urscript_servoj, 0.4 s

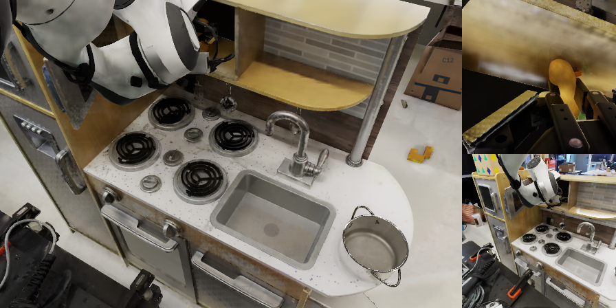R joints -2 54 4 -85 -47 187 23, 844 106 332, 70 13 -70, -34 92 -17, 22. Camera 220 -361 832, 56 34 -76, 52 -85 0
servoj([-0.0335, 0.9477, 0.0628, -1.4802, -0.8187, 3.2674, 0.4078])
rq_move(192)

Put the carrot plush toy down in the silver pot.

servoj([0.0406, 0.8531, -0.0449, -1.6157, -0.8173, 3.3371, 0.4676])
rq_move(255)
